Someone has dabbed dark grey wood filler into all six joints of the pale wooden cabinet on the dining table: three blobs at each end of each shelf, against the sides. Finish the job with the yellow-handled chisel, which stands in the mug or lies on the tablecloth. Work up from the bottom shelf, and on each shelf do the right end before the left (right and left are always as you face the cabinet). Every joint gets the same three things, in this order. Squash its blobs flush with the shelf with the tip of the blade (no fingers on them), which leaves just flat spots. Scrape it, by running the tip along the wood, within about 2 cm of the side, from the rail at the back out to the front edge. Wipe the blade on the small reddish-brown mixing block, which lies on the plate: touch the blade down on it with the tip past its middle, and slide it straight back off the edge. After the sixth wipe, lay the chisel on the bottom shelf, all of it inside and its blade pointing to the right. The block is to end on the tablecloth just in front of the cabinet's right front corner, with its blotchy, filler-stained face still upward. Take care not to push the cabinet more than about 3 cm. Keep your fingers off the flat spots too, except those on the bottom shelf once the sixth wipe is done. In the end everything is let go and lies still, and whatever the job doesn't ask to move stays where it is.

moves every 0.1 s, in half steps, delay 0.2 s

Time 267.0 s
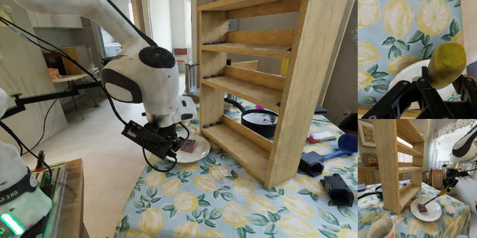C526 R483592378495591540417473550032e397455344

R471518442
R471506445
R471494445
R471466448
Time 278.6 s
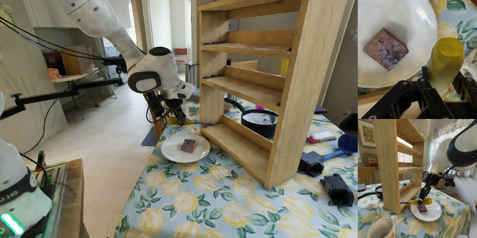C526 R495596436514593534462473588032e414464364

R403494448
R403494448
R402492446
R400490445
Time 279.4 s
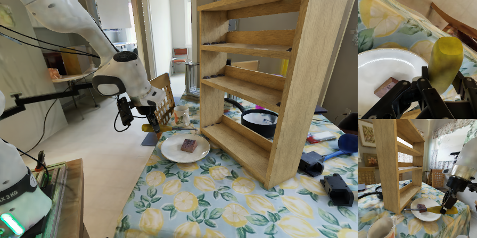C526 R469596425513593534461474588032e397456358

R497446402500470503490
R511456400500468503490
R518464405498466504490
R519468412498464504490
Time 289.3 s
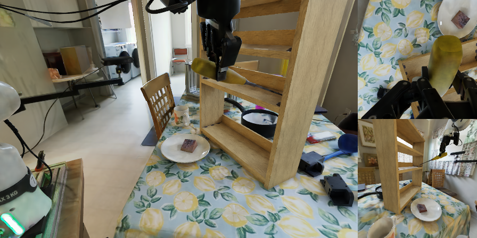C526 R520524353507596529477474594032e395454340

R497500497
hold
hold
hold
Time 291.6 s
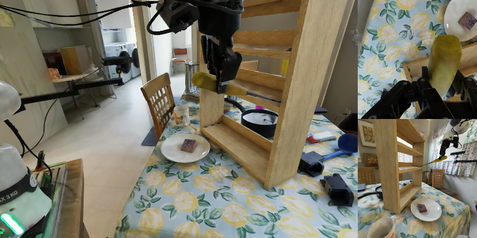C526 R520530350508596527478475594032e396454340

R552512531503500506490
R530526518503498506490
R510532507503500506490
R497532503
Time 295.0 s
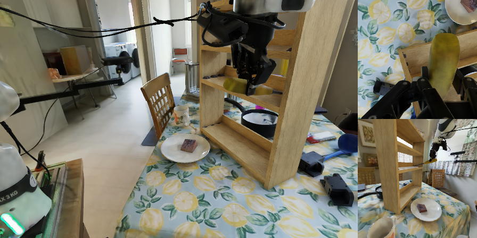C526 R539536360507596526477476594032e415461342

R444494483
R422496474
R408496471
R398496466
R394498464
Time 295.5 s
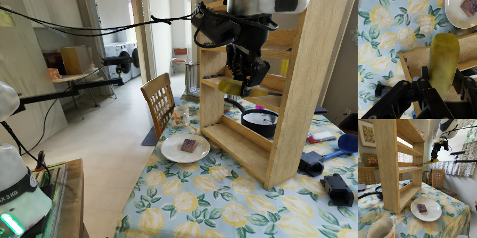C526 R536537358506596526478476594032e412460342

R394500464
R395502466
R395502466
R394502464
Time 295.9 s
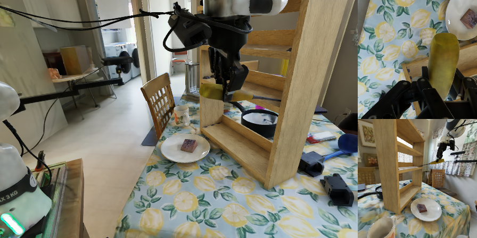C526 R524537353506596526478475594032e401456341

R393500463
R390498463
R416496474
R416506482500492497490
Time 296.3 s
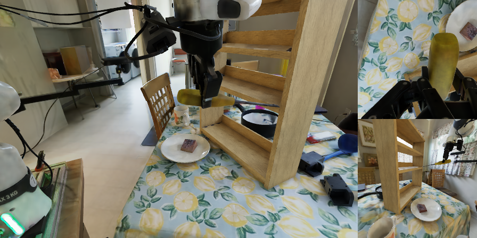C526 R511538348505596527479475594032e389453340

R411518489499486499490
R422520492499484499490
R429538508496474501490
R438550524496466504490
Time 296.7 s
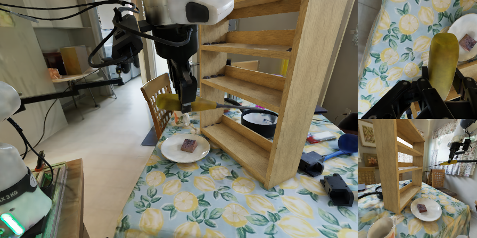C526 R500539345505596528477474594032e379452339

R457540524497470503490
R463548537496466504490
R466554542493462504490
R467566552493456507490
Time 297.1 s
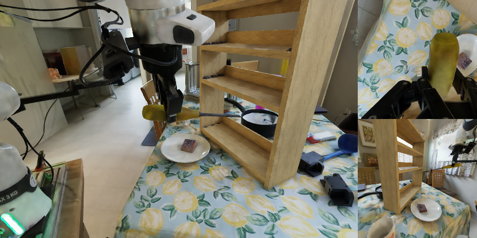C526 R490546347499596527465475590032e375452339

R469574558493452507490
R481556542494464505490
R487556542494464505490
R490558545494462505490
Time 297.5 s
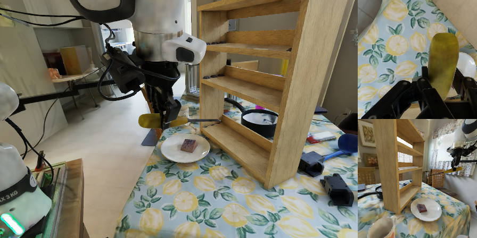C526 R485553353491597523451476584032e376452340

R493546536496468504490
R492552545494466505490
R494556552495462507490
R495548545495468507490
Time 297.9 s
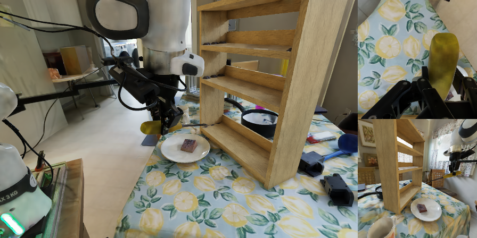C526 R483562361484597518437476574032e382452341

R499554552495468507490
R503556554495466507490
R508548550494468505490
R512550546496474504490
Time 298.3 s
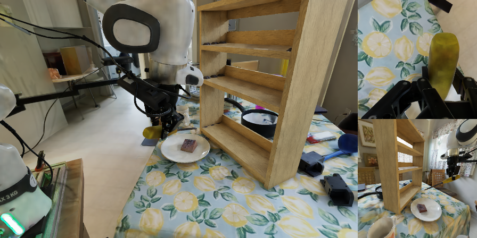C526 R481570368479597513427475564032e388453343

R515548537497480503490
R516544529500486503490
R515538522500488503490
R515532519500490503490
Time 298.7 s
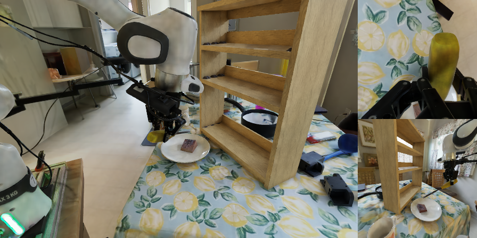C526 R481577374476597509421475557032e394454345

R514518515499492501490
R512514513499494501490
R512512510
R511514509
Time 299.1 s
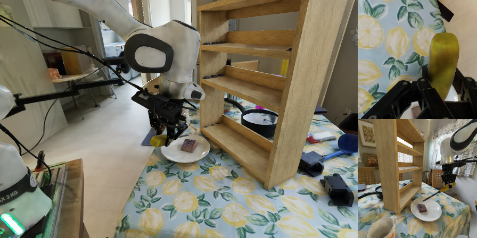C526 R482583377475596508420474554032e400455347

R509516510
R511518512
R509516510
R509510510
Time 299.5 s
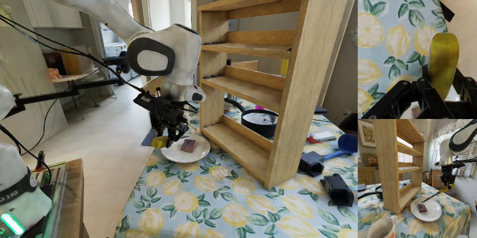C526 R482585378475596507419475554032e402456347

R508504509
R507500507
R505498506
R505498506
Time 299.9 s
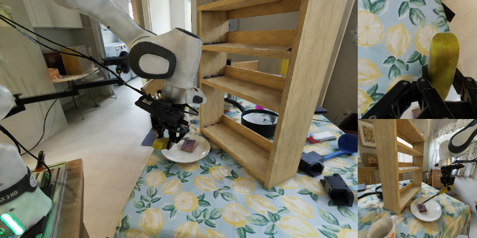C526 R482587378474596507419475553032e403456348

R504498504
R504500502
hold
hold
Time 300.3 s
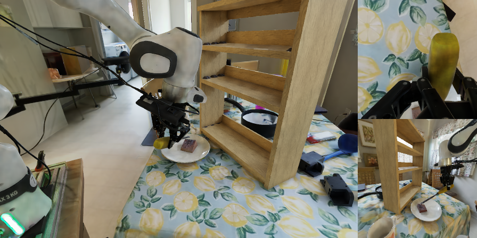C526 R483587379475596507419475553032e403457348

hold
R497498497
R496498498
R496498498
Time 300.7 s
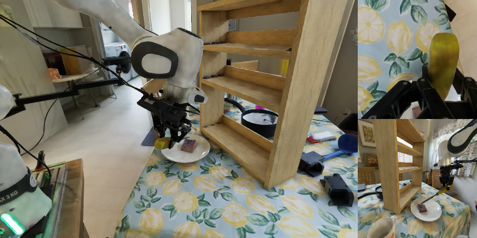C526 R484587379475596507419475552032e404457348

R496498498
R496498498
R496498498
R499498499
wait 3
R507502496
R516506494
R516518494
R513528496
R503548494
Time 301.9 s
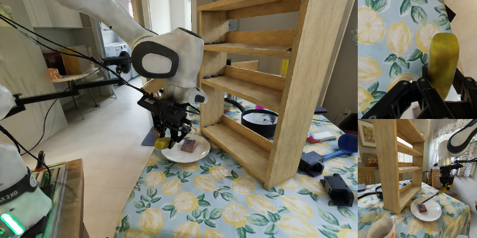C526 R484587379474596507419475553032e405457348

R495562491
R499552493
R499540493
R502524496
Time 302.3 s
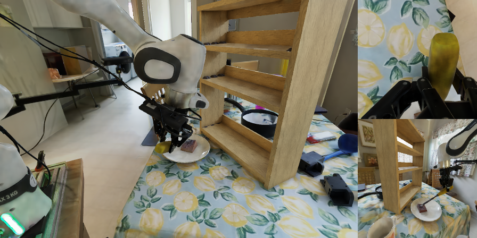C526 R483591378472596506419473553032e407458349

R503516497502500493490
R500516492502500493490
R498516486502500493490
R490520474502500493490
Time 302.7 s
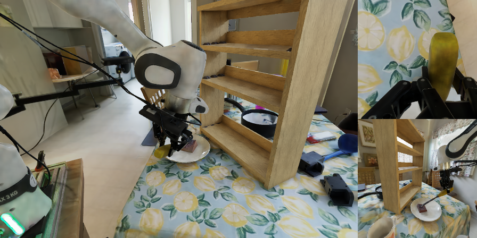C526 R483594377472596506419473552032e409459349

R485524463
R479526454
R477526448
R473520444
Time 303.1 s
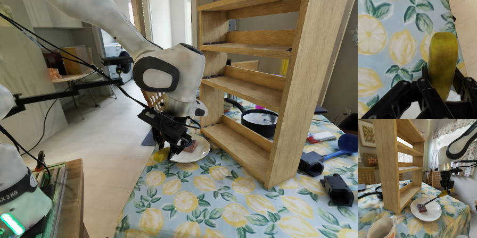C526 R482595375472596506419473551032e409459349

R470514444500502494490
R470500444500500494490
R470490446502500493490
R471464451502500493490
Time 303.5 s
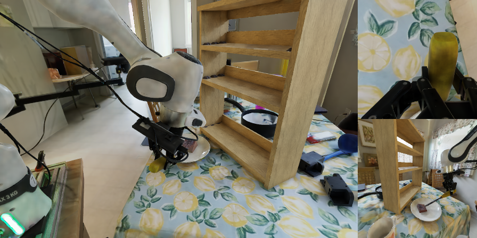C526 R479599366471595506419472552032e408458347

R471442453500500492490
R466412458502500493490
R462390462502502493490
R458376493505510490490
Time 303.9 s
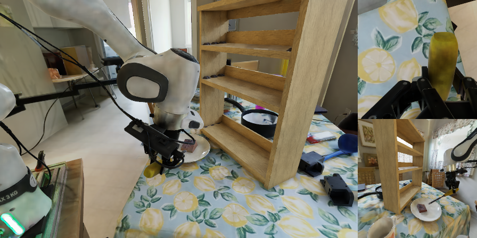C526 R477595359472596506419473552032e403456345

R454372524506520489490
R451378559509530486490
R449386590512538486490
R451394610512540486490
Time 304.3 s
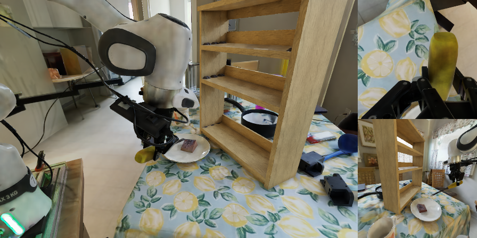C526 R474581357474596508420474554032e390453342

R454400618512542486490
R460404619512542486490
R464408617512544486490
R470410618512544486490
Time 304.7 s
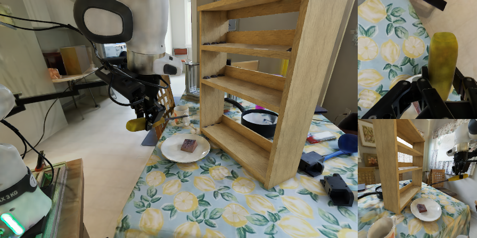C526 R470561372483597518431476568032e371453340

R474412616512544486490
R478414618513542488490
R486414618513542488490
R505416618512542486490
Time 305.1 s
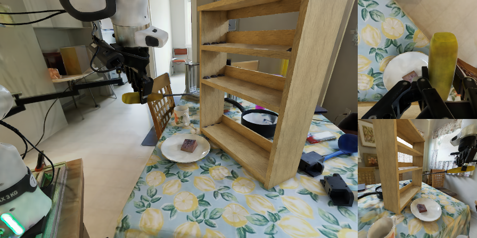C526 R466547390493597525443476579032e359455339

R520418620512540486490
R545434605512532486490
R564450590510524488490
R571470571510518491490
